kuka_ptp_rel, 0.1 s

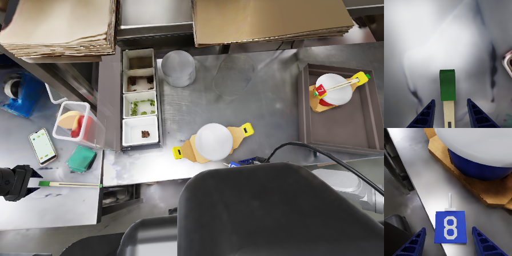R joints 1 -96 55 -140 29 6 -23, 185 -157 71, 35 68 -64, 89 -46 0, 53. L joints -45 99 -88 -65 131 48 45, 219 640 47, 2 7 -100, 99 -15 1, 38. Camera 136 33 819, 30 -3 -95, -11 -99 0

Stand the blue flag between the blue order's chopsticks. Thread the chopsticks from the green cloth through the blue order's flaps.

R: PTP_REL {A1 -0.95, A2 1.08, A3 1.21, A4 0.96, A5 -0.17, A6 0.07, A7 -0.63}
R: GRIP(51.1)
L: PTP_REL {A1 0.73, A2 -1.82, A3 0.05, A4 2.32, A5 0.97, A6 -0.12, A7 1.25}
L: GRIP(39.0)
